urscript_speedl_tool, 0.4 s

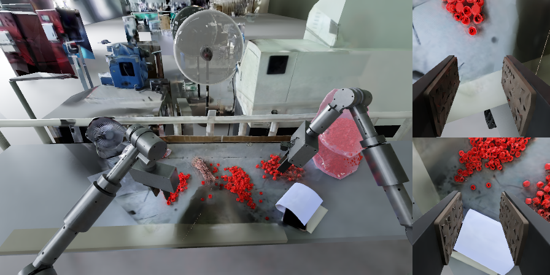R 277 493 524, -31 94 13, 39 1 92, 30. L -156 567 457, 6 98 17, 94 0 -33, 34. Base. Camera 694, 0 58 82, 100 0 0

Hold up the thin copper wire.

speedl(in_tool([0.000, 0.000, 0.000, 0.00, 0.00, 0.00]), a=5) # right
rq_move(156) # right
speedl(in_tool([-0.005, 0.048, 0.032, 0.00, -0.11, 0.08]), a=5) # left
rq_move(145) # left
set_base([0.000, 0.000, 0.000])
